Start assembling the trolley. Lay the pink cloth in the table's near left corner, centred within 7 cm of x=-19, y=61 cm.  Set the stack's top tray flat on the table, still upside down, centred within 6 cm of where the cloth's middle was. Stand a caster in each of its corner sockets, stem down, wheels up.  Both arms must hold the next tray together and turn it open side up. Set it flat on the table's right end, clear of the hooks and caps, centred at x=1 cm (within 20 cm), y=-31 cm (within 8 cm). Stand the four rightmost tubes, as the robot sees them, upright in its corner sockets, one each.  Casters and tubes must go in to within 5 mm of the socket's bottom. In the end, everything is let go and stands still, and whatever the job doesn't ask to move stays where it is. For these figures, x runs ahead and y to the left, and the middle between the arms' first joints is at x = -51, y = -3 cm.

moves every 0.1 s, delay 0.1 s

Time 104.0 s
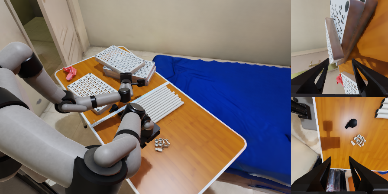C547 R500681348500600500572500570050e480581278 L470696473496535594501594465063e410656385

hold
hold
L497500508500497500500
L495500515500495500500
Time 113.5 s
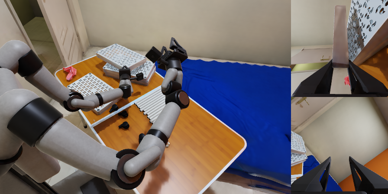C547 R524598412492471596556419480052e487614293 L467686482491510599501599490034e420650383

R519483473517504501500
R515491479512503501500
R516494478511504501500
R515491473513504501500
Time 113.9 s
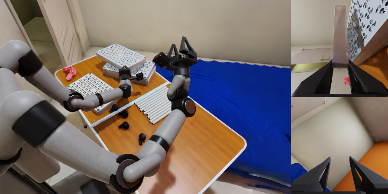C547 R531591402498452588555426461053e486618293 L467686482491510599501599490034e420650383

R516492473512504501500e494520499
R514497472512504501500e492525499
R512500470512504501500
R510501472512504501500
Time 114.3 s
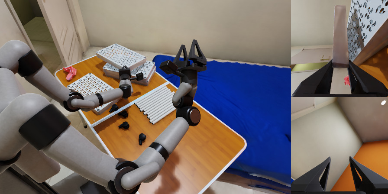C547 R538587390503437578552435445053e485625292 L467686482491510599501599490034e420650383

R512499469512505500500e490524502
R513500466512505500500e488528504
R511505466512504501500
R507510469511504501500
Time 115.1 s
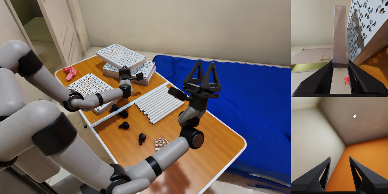C547 R546587363513416553542457420053e478639294 L467686482491510599501599490034e420650383

R500511474509503500500
R505508464510506499500
R505509474507504501500e490513510
R502509482505503501500e489514512
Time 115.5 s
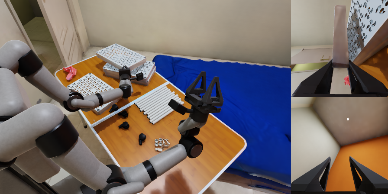C547 R548590351515410541537466414053e474645296 L467686482491510599501599490034e420650383

R501508483506502501500
R500507483505502500500
R502506484504502500500
R502506485504502500500e495505507
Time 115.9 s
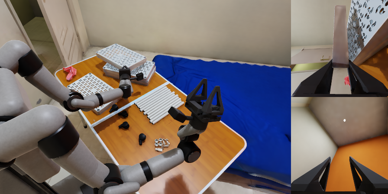C547 R547592346515408537535470411053e471648298 L467686482491510599501599490034e420650383

R502504487504502501500e495506508
R501504492503502501500
R501504494
R501502494
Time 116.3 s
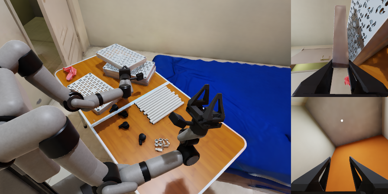C547 R548593342517407532533475409053e470650300 L467686482491510599501599490034e420650383

R500502494501501500500
R501503492502501500500
R500503492
R501502495
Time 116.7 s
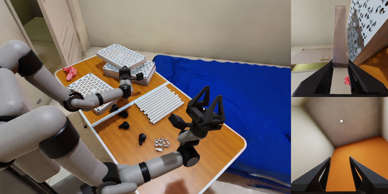C547 R548594340516406531533475409053e470650300 L467686482491510599501599490034e420650383

R501501497
R501501497
R501501497
R501501497
hold
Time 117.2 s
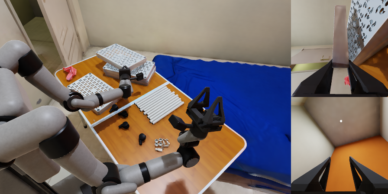C547 R548594340516406531533476409053e470650300 L467686482491510599501599490034e420650383

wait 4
L503496502501501499490e500499502
L510485510502504495490e498499505
L522467519503508489490e495500509
L535446525505513484490e493499514
L549427522506520480490e490499517
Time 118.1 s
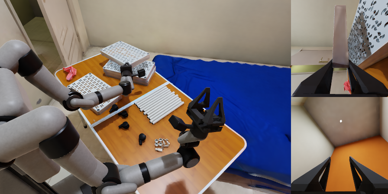C547 R548594340517406530532476408053e470650300 L473679486500509600510599491034e419651385

L560412511506527479490e487500520
L569402492507533480490e485499522
L575396467508539483490e484496525
L576395437509544486490e483495526
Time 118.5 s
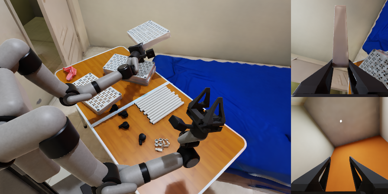C547 R548594339517406530532476408053e470650300 L500643486541496591534593489034e414650392

L569400407510548489490e481493526
L554413382510550493490e481493525
L535432366511550498490e480492524
L514451360512548501490e480491522
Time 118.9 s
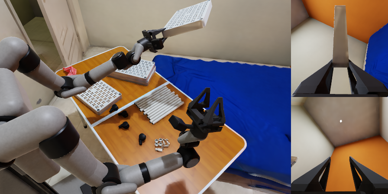C547 R548594339517406530532476408053e470650300 L526605444588477543535591476034e407648402

L495468365512544503490e482491520
L480480381510538504490e484491517
L473489403509531504490e486492514
L474495430507523503490e490493511
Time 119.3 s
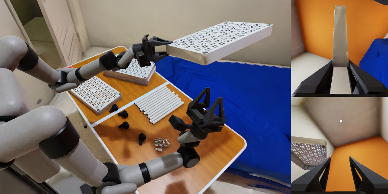C547 R548594339517406530532476408053e470650300 L524593390596480481515596475034e400645409

L482498462504514502490e493496506
L493499489501505501490e497498503
hold
L500498502
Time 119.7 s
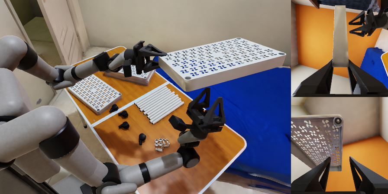C547 R548594339517406530532476408053e470650300 L518593375592484464509597479034e398643411

L500498502
L500497502
L500498502
L500498502
L500499502
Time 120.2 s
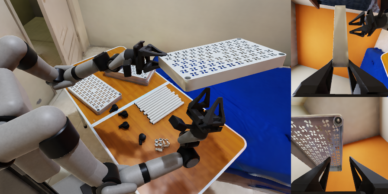C547 R548594339517406530532476408053e470650300 L518592375592484464509597478034e398643411

L500499502
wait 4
R503488503501500499493
R506476505501500498493
R506471507501500498494
R504471508
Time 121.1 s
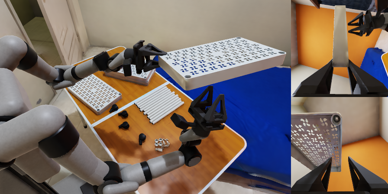C547 R549590340516406530532476408046e471648300 L518592375592483464509597478035e398643411

R503476507
R502478507
R500487505
R498492503
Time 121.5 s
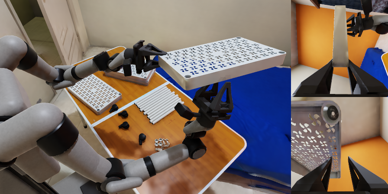C547 R551583342516406530532476408045e473646302 L518592375592483464509597478035e398643411

R499497502500499500460
R500498502500499500460
R499498503500499500470
R499498503499500500490
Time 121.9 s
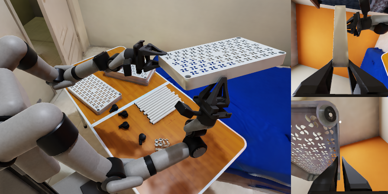C547 R551581342515405529532477408006e474645302 L518592375592483464509597478035e398643411

R500499502
R500499502
R499500502
hold
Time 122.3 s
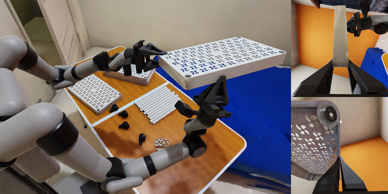C547 R551581342515406529532477408002e474645302 L518592376592483464509597478035e398643411

hold
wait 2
R499502509493501501499 L501509505493501502490
R499504517485502502499 L501518511485502503490
R499507520481503503499 L501522513481503504490
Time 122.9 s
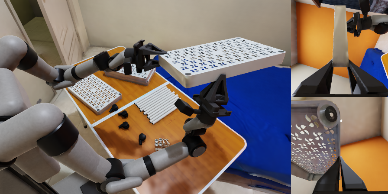C547 R551580344517407534532473409002e473646300 L518593377592482464508596473035e397644411

R499511518481503504499 L500524510482505504490
R497511517482503504499 L500523509483505505490
R497510517482503504499 L499522508483505504490
R497510517482503504499 L499521507483505504490
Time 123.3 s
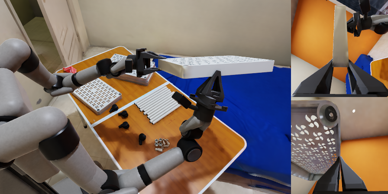C547 R551585352525421555530452418002e470650293 L518603383591479465500586449035e394650406

R497511517482504504499 L499521507483505504490
R497511517483504504499 L498521506483505505490
R497512517483503504499 L498521506483505505490
R498513516483503505499 L498521505483505505490
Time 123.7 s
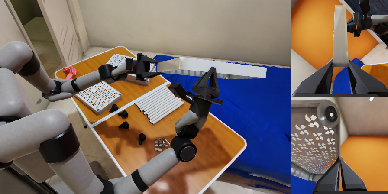C547 R550588359533438571530436429002e467651286 L518611387591477466492571430035e391655402

R498513516482504505499 L498520504483505505490
R497513516483504505499 L497519504483505505490
R497514515483504505499 L498520503483505505490
R498516515483504505499 L498521503483506506490
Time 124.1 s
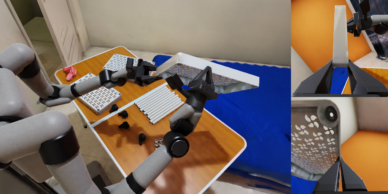C547 R550593366542459581531423445002e466650280 L517620389591475466483551416035e389659397

R499516515483504505499 L497520503483506506490
R498518515483503506499 L496520503484505506490
R498518515483503506499 L496519502484505505490
R498519514483504506499 L496518501483505505490
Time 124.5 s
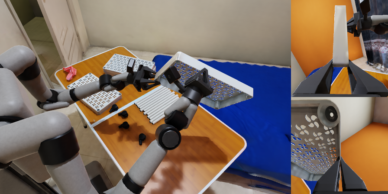C547 R550600371550483585536415462002e467647277 L516629390591475466473528408035e387662393

R499517513484504506499 L496518501483505506490
R499517512484504506499 L496516500484505506490
R498518513484503506499e515477493 L495516500484505505490
R498518512483503506499e516475494 L495516499483505505490
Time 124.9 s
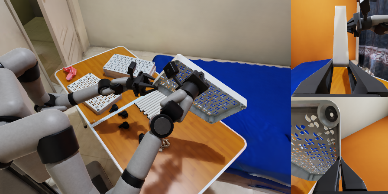C547 R550608376556507583542412479002e471642275 L514637391591476466466504406035e384664389

R498519511483503506499 L495517497483505506490
R498520510483503506499 L495516497484505506490
R497520509484503507499 L494515497484505506490
R498521507484503507499 L494514496484505506490
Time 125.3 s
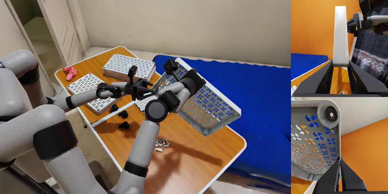C547 R550618380559534573551414499002e477632275 L512646390591477466460475412035e381666385

R498523507484503507499 L494515495484505506490
R498524506483503508499 L493515494483504506490
R498524506483503508499e513472511 L493514494483504506490
R498524504484503508499 L493513493484504506490
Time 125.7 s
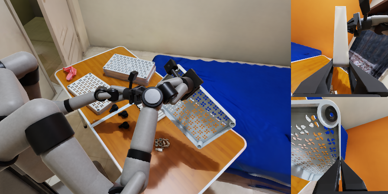C547 R550626382558554561559421513002e482624278 L509653388591478466459455421035e379668382

R498524503484502508499 L494513493484504506490
R498525502484502508499 L493513492484504507490
R497527502484503509499 L493513492484504507490
R497528500485503509499 L492513492484503507490
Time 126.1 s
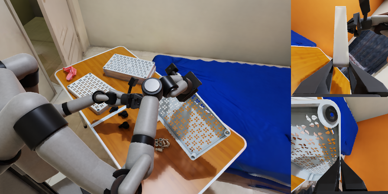C547 R549637382553572544569433527002e486616284 L507660385592481465462434436035e377669378

R496527500485502509499 L492513491484503507490
R495529498484502509499 L492513490484503507490
R494529498484502509499 L492513490484502507490
R494530496485502509499 L492513489484502508490
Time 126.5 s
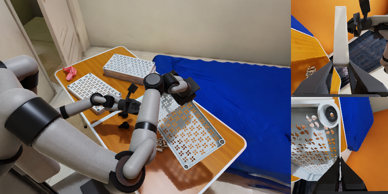C547 R548649381545586524578449537002e487611291 L503667381592485465469417454035e375670373

R493532495485502510499 L491514488484502508490
R492533493484501510499 L491514488484502508490
R492532493484501510499 L491513488483502508490
R492530492485501510499 L492512487484502507490
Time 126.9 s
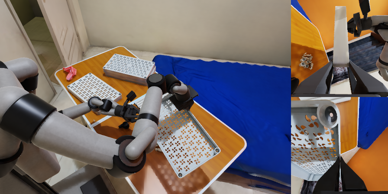C547 R546662377534594503585468543002e488608300 L499673376593489465479406474035e374671368

R492526493488500508499 L493509489487501506490
R492521494490500507499e498491517 L494507491489500505490
R493518495492500506499e498489516 L495505493491500504490
R494512498494500505499 L497503495493500502490
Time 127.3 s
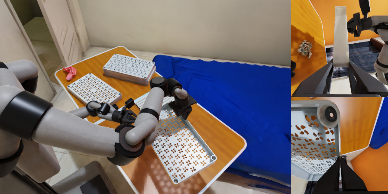C547 R544672373524596486588485545002e487607307 L496678371593493464489401491035e373671362

R495510499496500504499 L498501497495500501490
R495509498496500503499 L498501497495500501490
R494509497496500503499 L499500496495500501490
R494508498497499503499e498493508 L500499497496500500490
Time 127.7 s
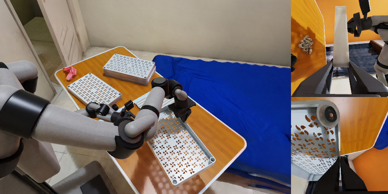C547 R543676372520596481589490545002e487605310 L495680370593494465493400496035e373671360

R495507499498499503499e498491508 L500499498497500500490
R496506500498500503499 L500498499497500500490
R496505500498500503499 L500498499497499500490
R495506499498500503499 L499499498497500500490
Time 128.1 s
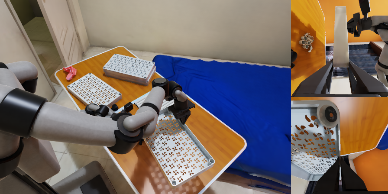C547 R543677371519596478589493546002e486604312 L494681369593495465495400500035e372671359

R495505499498500503499 L500498498
R496504500e499496504 L501497499
R496503501 L501496500
R497502501 L501497500
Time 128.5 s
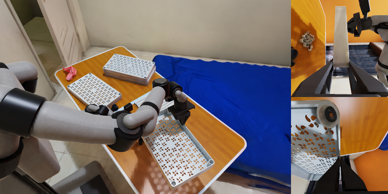C547 R542679370517596476589496545002e486603314 L494681368593495465496400501035e372671359

R497501501 L501497500
R497502501 L501497500
R497502501 L501497500
R497502501 L501498500
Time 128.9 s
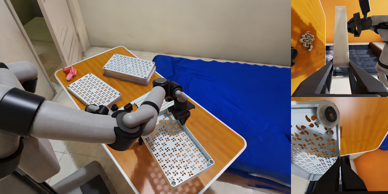C547 R542678370517596476589496545002e486603314 L494681368593495465496400501035e372671358

R498501501 L501498500
R498501502 L501498501
hold
hold
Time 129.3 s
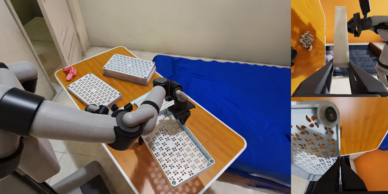C547 R543678371517596476589496546002e486603314 L494681368593495465495400502035e372671358

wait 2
L500499500500499500524
L500499500500500500524
L500500500500500500522
R505497496 L498504497501501501505
R506496495 L498505497
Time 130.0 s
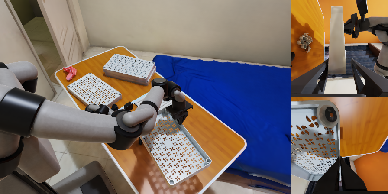C547 R540680372515596477589498546002e486603315 L495680369594493466494400503057e373671358

R505496496 L498503498
R504497498 L499503498
R503498499 L499502498
R502499499 L499502499
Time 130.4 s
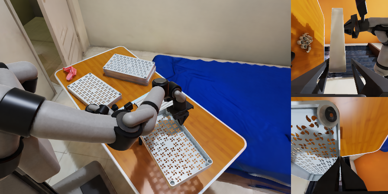C547 R541680371516596476589497546002e486603314 L495680369594493466494400502057e372671358

L488501503
L477502508
L469504512
L468506512
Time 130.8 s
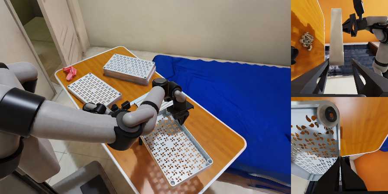C547 R541679371516596476589497546002e486603314 L489680371593494465494400501057e369671359

R495503495500491500499 L486497500506504498500
R490506491500483500499e503490476 L503492493513507496500
R488510486500480500499e503488472 L511488488517510495500
R489509485500481501499 L511485490517510494500
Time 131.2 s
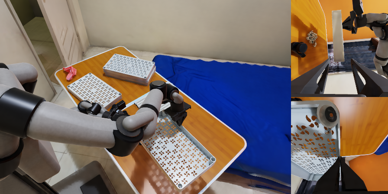C547 R538681369519596478580497560002e487601308 L485680370591496459492401491057e364671362

R490506488500480500499 L507490491517510494500
R488507488500480500499 L505492490517510495500
R486510487500480501499 L504494492517509495500
R489509487500480501499 L504493492517509494500
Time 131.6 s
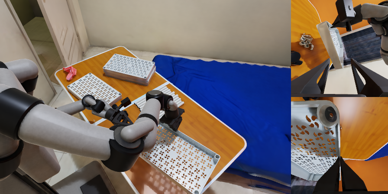C547 R533684365524596484560498580002e487597298 L487677365584502446483406470057e366670372

R491508487500480500499 L501496494517510494500
R489508488500480499499 L500496495517510494500
R487510488500480500499 L499498498517510495500
R487510488501480501499 L497499497517510495500
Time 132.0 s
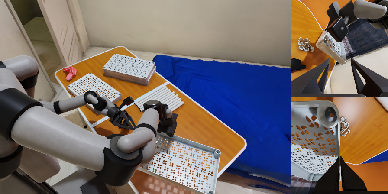C547 R529687360527596491535499594002e486595291 L487677362576510436471417452057e367667383

R487510488501480500499 L496501500517510495500
R486511487500480500499 L494501500517510495500
R485512487500480501499 L493502503517510495500
R485512488501480501499 L492502504516511495500
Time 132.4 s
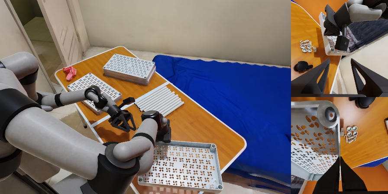C547 R523692355528596498506500600002e485592285 L485678361568522430459432439057e367662393

R486513487501480500499 L491505507517511496500
R484514487500480501499 L490505508517511497500
R483515488500479501499 L489504509517511497500
R483515488500479501499 L489505512517511497500
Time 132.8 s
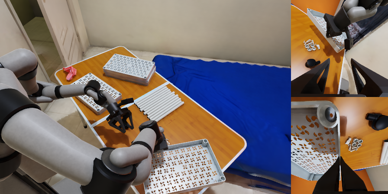C547 R518697349527596506477500597002e483591281 L481681364558536427446449433057e367656404

R483516487500480501499 L487505515517511497500
R483516486500480501499 L486506516517511498500e497471528
R483519487500481501499 L484505518516511498500e497468527
R483523486500482502499 L484506522517512499500
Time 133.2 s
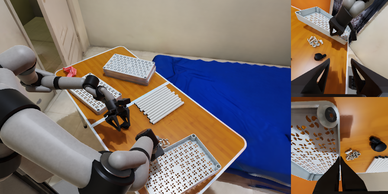C547 R511703345524596513450501586002e483592280 L475684369548551429435467432057e366646413

R489524491500489502499 L483507527518511500500
R493524496500496502499 L482504525517511500500
R495518503 L480503528517511501500
R495512505 L479503530517511502500
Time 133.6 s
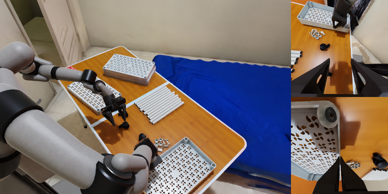C547 R509711340521597514439501579002e483595280 L468687379537568437425482437057e364634421

R498506505 L480500532516510502500
R498503504 L479499532516510502500e494463514
R498502504 L486499522510507502500e497471510
R498501504 L486498524510506502500
